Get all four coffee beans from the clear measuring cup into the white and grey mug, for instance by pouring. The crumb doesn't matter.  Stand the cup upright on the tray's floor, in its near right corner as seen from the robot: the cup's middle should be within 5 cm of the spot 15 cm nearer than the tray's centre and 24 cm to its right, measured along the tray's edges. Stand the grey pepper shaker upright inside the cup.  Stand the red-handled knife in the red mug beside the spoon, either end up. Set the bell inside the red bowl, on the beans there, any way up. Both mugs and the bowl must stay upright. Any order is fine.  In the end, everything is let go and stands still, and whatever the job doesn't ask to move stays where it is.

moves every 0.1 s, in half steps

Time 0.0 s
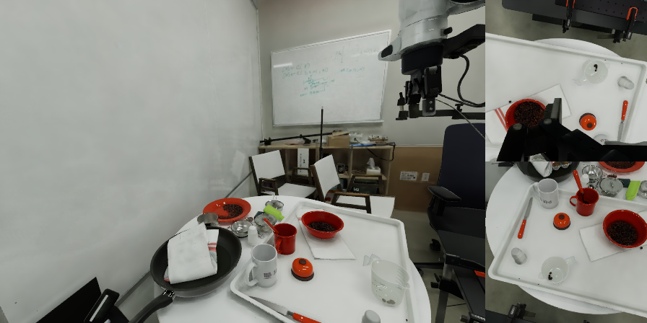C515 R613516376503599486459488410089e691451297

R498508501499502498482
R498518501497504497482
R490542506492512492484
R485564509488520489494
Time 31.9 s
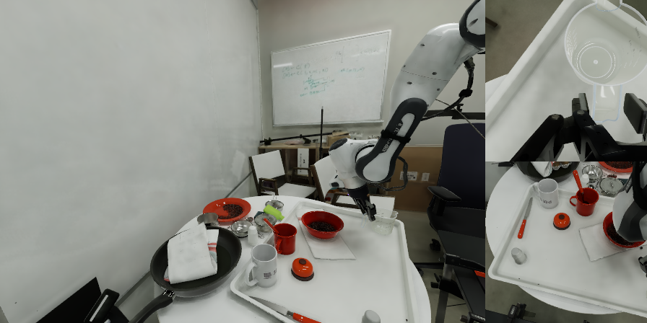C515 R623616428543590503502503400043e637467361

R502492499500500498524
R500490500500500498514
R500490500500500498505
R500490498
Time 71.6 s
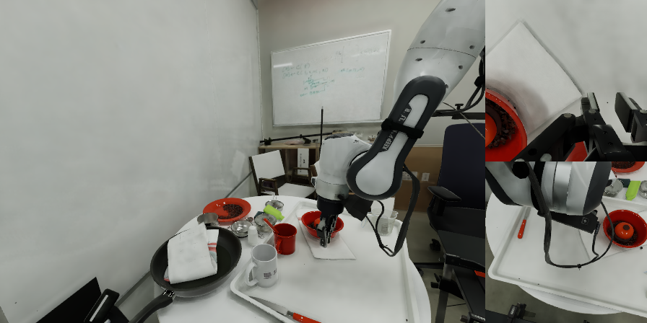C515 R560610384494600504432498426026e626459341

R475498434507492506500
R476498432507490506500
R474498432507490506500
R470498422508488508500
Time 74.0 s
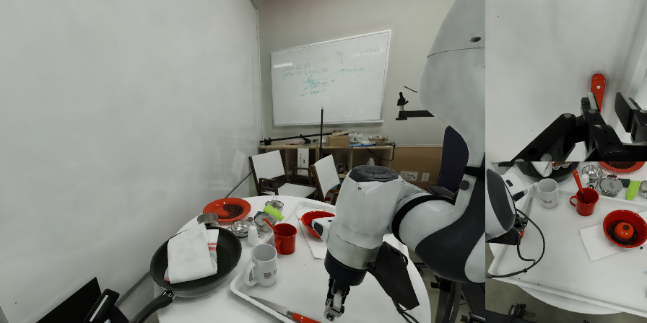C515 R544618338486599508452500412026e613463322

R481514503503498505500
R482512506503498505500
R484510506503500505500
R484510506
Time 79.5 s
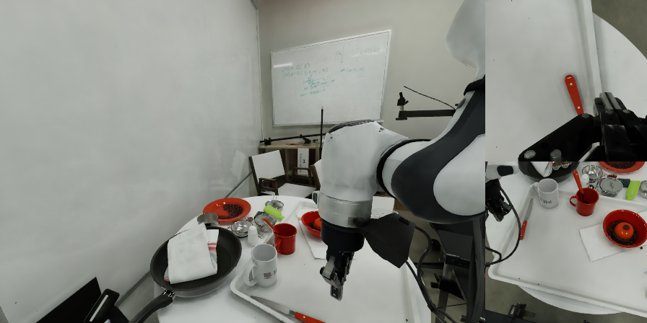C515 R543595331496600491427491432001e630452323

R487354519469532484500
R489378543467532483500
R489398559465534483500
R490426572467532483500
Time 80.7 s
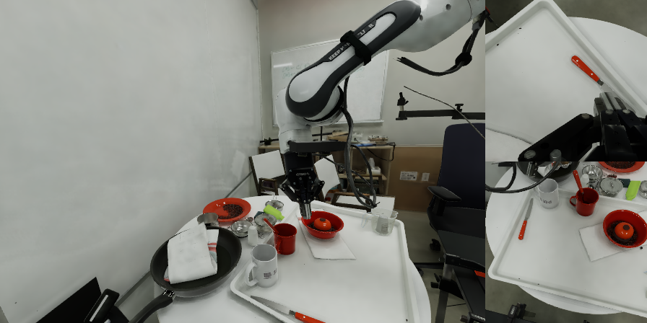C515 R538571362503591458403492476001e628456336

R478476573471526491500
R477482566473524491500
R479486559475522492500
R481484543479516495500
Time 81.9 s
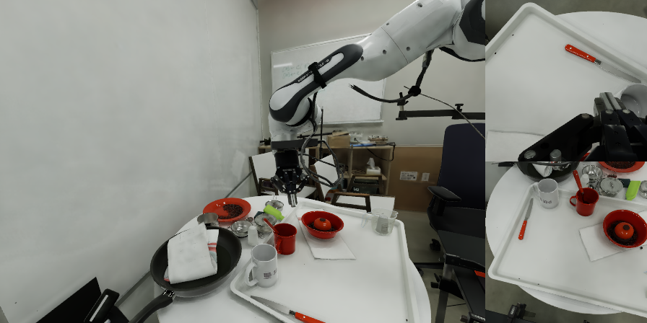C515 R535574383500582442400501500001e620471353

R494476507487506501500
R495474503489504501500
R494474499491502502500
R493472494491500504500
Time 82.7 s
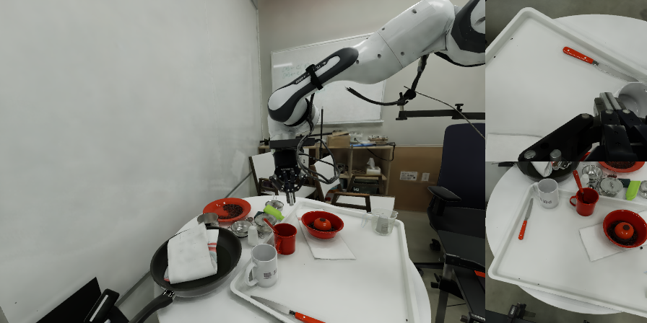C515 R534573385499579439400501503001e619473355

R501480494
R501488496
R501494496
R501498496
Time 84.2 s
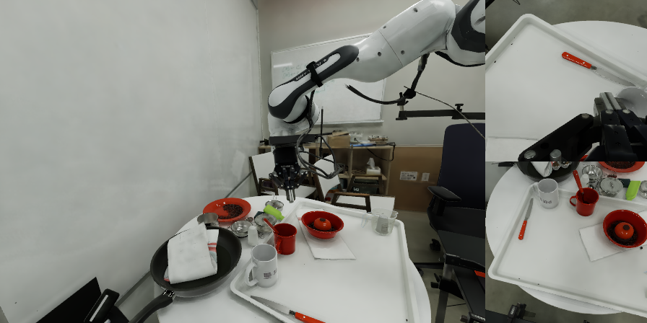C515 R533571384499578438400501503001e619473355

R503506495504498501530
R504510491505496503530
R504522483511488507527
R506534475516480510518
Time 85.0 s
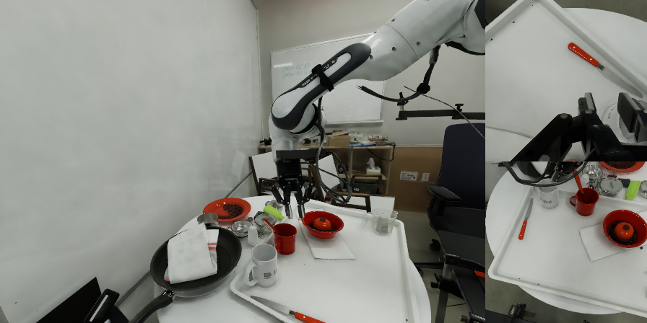C515 R535579376502585447401494486031e620468350

R522566437536456519500
R525564440536456521500
R525564442536456521500
R524562444538454522500
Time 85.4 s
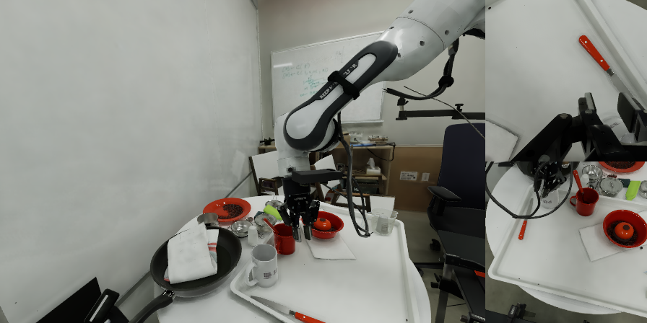C515 R537591364503593464408488462031e622462341

R522562444538454522500
R521560443536454521500
R519558443536454521500
R516558444536454521500
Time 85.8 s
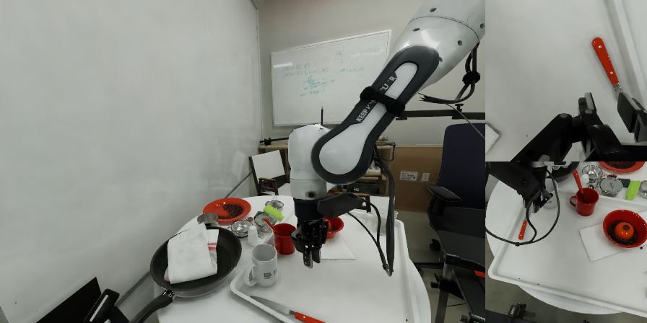C515 R540601356501598479419488443031e622460336

R512558445536454521500
R507556446534454521500
R503538464525466517500
R499536473521472514500
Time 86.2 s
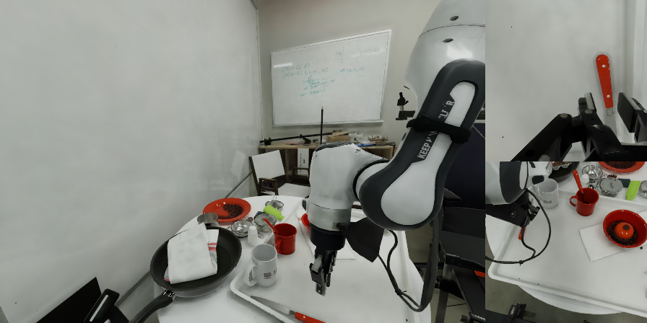C515 R543610345494600494436492423031e620459331

R492534482519478513500
R489536485519480513500
R487534484516484510500
R485532486514486510500
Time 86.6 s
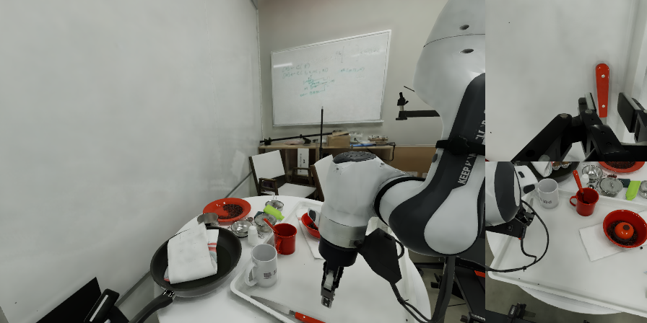C515 R544614342490599501444495417031e618460328

R484528490513488507500
R483524494511490507500
R483524496511490507500
R483522496510492509500
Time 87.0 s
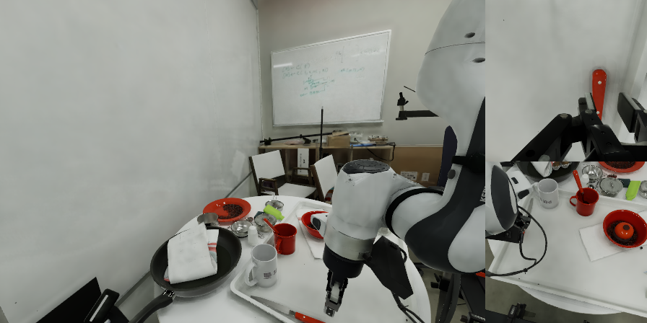C515 R544617339487599505450498413031e614462324

R483522496510492509500
R483524496509492506500
R482518498507494506500
R481514503505496505500
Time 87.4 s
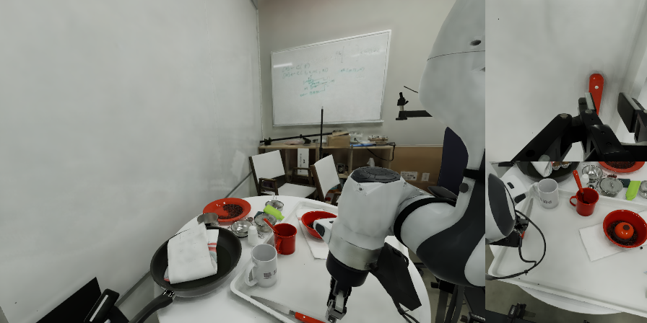C515 R544619337485599507453499412031e612463322

R482510508505498503500
R482508508
R482506508
R482506506
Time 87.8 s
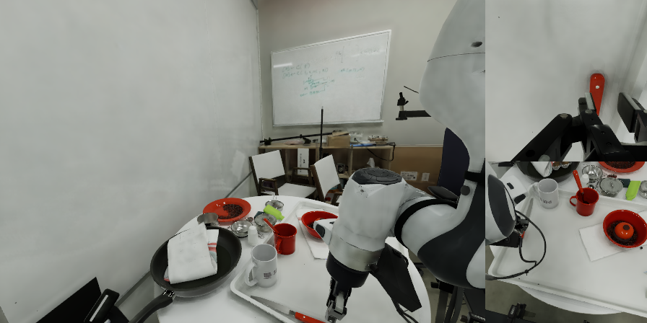C515 R544619338484598508453500412031e611463321

R482506506
R484506504
R489506503
R493504502
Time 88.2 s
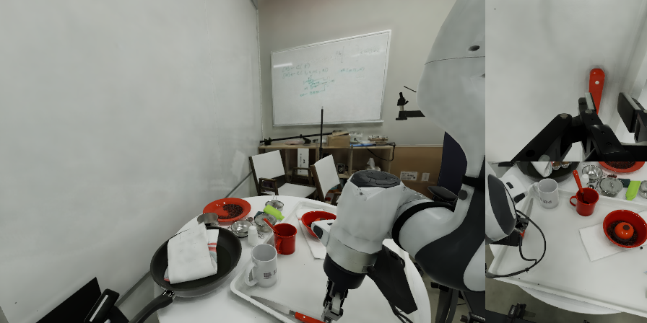C515 R542620338484598509454501411031e610464320

hold
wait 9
R504508501
R504520501500502500500
R501534502
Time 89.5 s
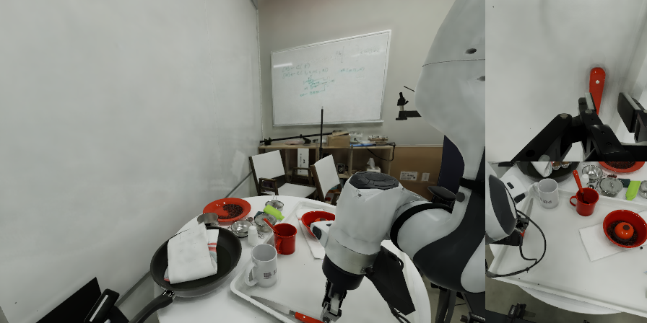C515 R542621339483598509453501412031e609465320

R499544504500504500500
R497546505
R493544504
R488538505
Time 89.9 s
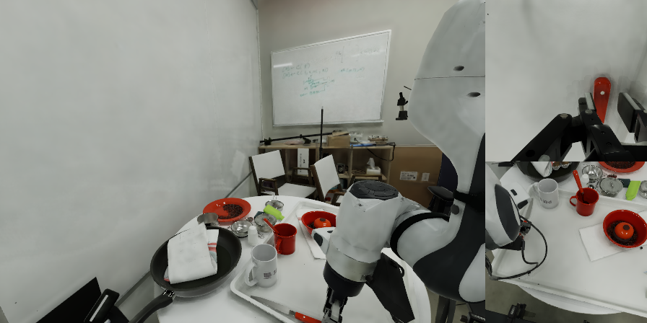C515 R543626339484598509452500412031e606468320

R486532505
R487530503
R489528503
R491528504
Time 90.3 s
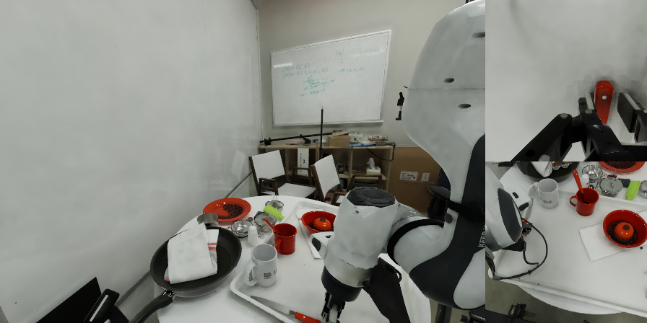C515 R542629339484598509452500412031e603471321

R491524504
R491518504
R493514502
R493510502
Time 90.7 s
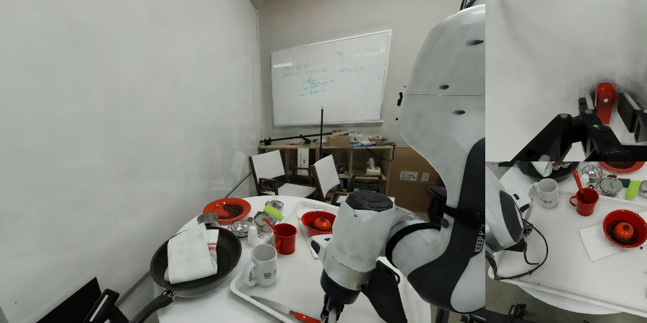C515 R542631339484598509452500412031e602473321

R495508503
R495508503
R496508501
R496506499
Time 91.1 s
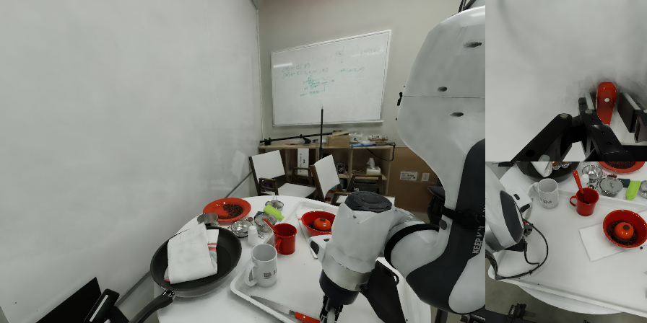C515 R541631340484598509452501412031e601473321

R498504500
hold
hold
hold
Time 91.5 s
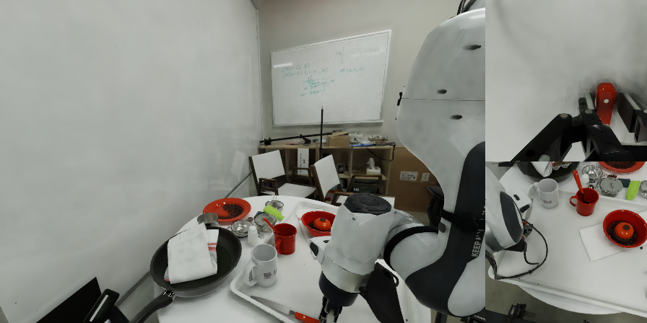C515 R541632340484598510452501412031e601474320

hold
hold
hold
R500498500500498500470
R500498500500498500470
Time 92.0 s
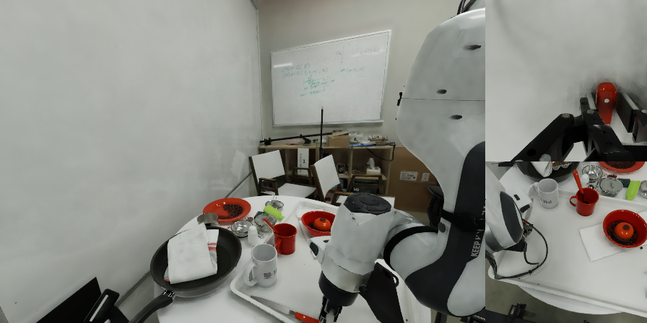C515 R541632340484598510452501413028e601474320

R502498500500498500472
R502498500500498500482
R502498500500498500484
R502500500500498500484
R502498500500498500484
hold
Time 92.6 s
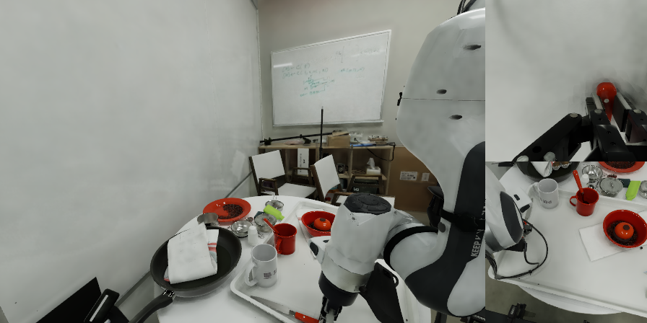C515 R541632340484598510452501412017e601474320

R502496499
R504494499
R511490499500502500490
R517486498
R534482496
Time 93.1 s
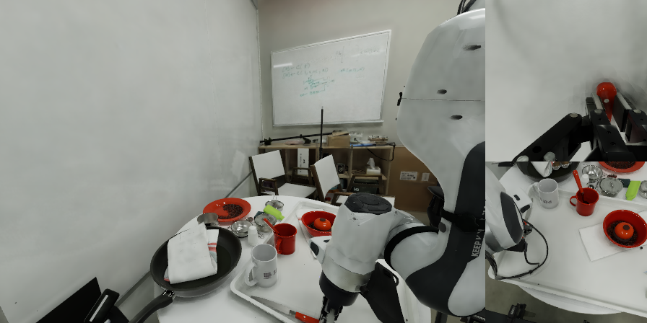C515 R541632340483598510452501412017e601474320

R549478494
R558452484497508497490
R562426474491512494490
R540386465484522492490
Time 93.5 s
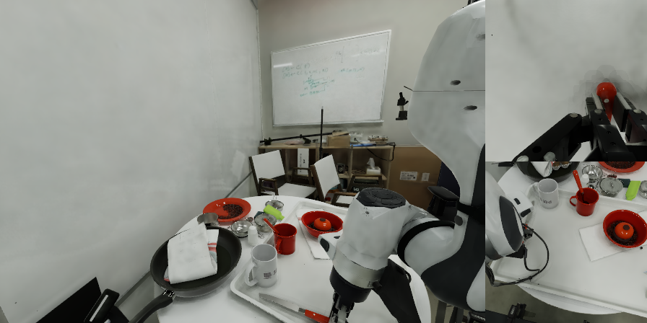C515 R547628338485598508450500413017e606469320

R520354455478530488490
R503332457475534485490
R495322462475536483490
R495324472473536483490
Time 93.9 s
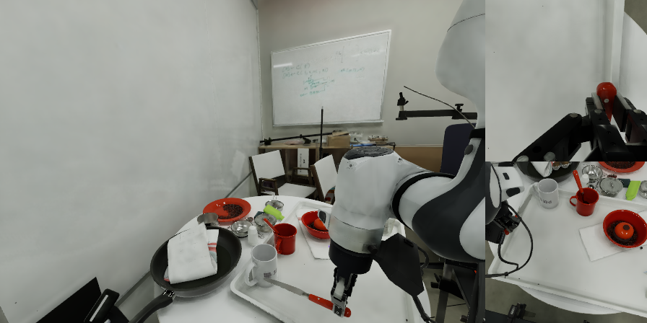C515 R546607332492600498436493424017e623456323

R488332481472536481490
R484350500470538480490
R480366515470538480490
R477392542468540481490
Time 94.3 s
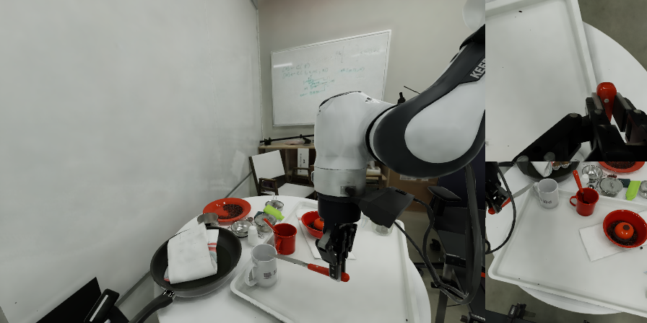C515 R543584332498599485422489438017e636449320

R477412560468542480490
R477438575468540480490
R477456583470538480490
R476474572474534481490
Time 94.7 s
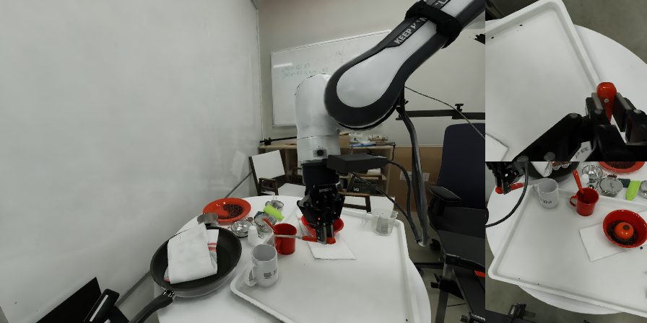C515 R541573344501596471412487455017e636450324

R473482574476532482490
R471484575476532482490
R471484575476532482490
R471484581474532481490
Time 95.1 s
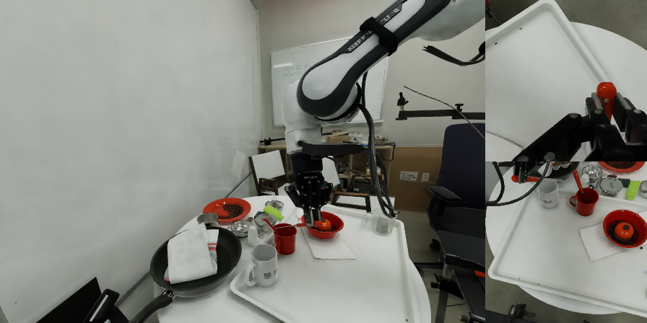C515 R539571354502593462406488467017e632453330

R470486585474534481490
R471488583474532481490
R473496584474532481490
R474502580476530482490
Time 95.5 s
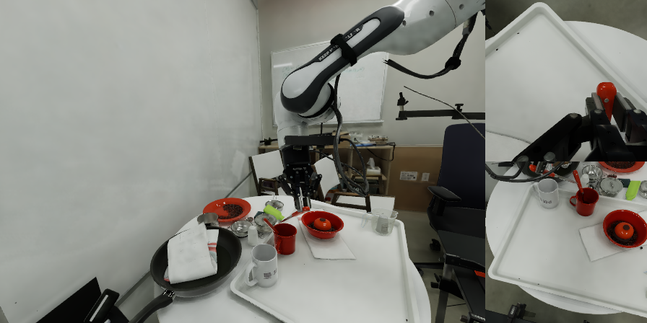C515 R537569366501588452402491481017e627458339

R476504570477528484490
R480504555481522485490
R483504543485520486490
R485504535487516486490
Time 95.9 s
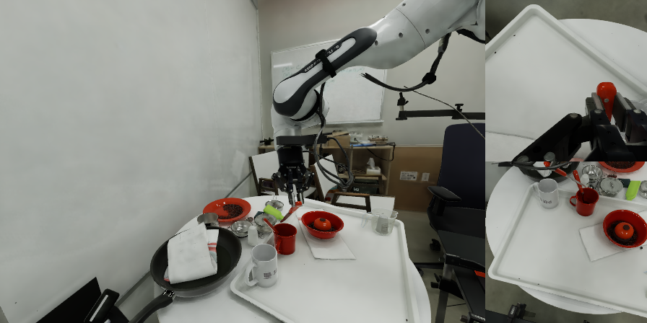C515 R535570377500583445400495493017e622465347

R488502530486516488490
R489502526488514489490
R492502525488514489490
R495500519490512489490
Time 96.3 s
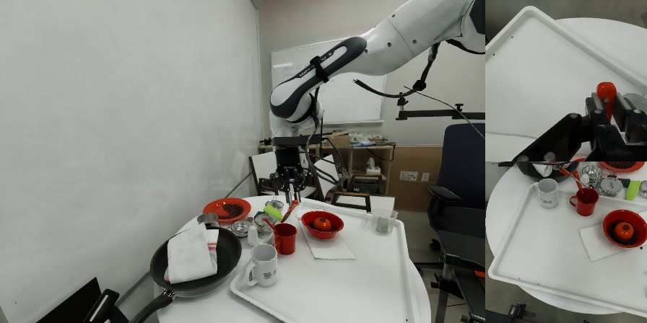C515 R534571381499581442400497497017e620468350

R496500517490512491490
R496500517490512491490
R496500517490510491490
R497498512492510490490
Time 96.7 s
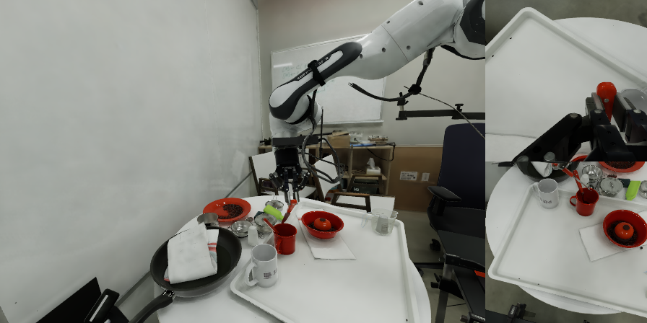C515 R534572383498580440400497500017e619470352

R498498508494508490490e486518507
R497496503494506492490
R498494501496506493490
R498496500496504493490
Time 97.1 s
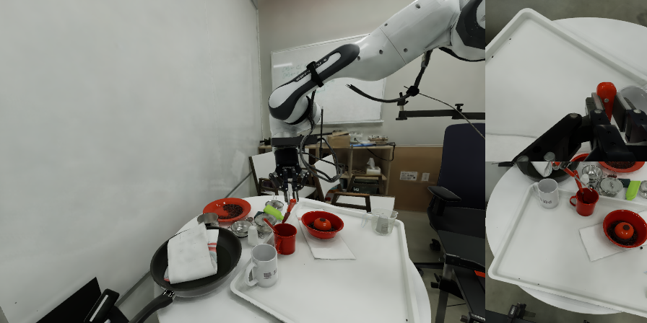C515 R534572384498579439400498501017e619471353

R499496498496504493490
R498498500498504493490
R498500501497504495490
hold
